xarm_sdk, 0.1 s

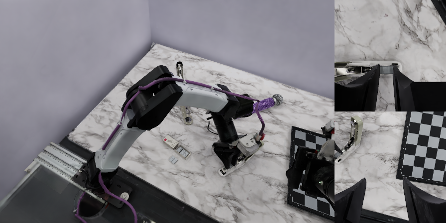R 234 -209 195, 71 20 -68, 27 -96 1, 59. L 252 -48 53, -49 -63 -60, -84 52 13, 21. Camera -111 -6 726, 54 29 -79, 47 -88 -1
right.set_servo_cartesian([234.4, -209.5, 195.3, 179.6, -47.3, 16.1])
right.set_gripper_position(594)
left.set_servo_cartesian([251.9, -48.3, 52.7, 167.5, -51.8, -111.9])
left.set_gripper_position(207)

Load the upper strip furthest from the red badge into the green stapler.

right.set_servo_cartesian([234.5, -209.3, 195.6, 179.6, -47.3, 16.1])
right.set_gripper_position(605)
left.set_servo_cartesian([252.9, -48.6, 49.0, 168.4, -51.8, -112.6])
left.set_gripper_position(147)
